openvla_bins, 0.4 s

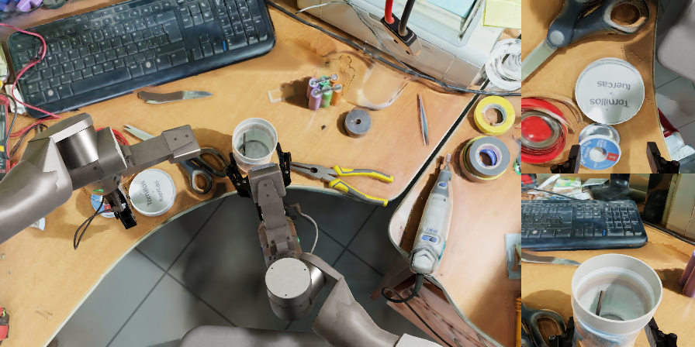R -8 -30 1276, -21 -78 59, 97 -22 6, 69. L -226 41 1240, 0 26 97, 41 88 -24, 69. Camera 1264, 0 -26 -97

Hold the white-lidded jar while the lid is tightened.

128 128 127 128 127 128 255 141 129 155 128 129 132 254
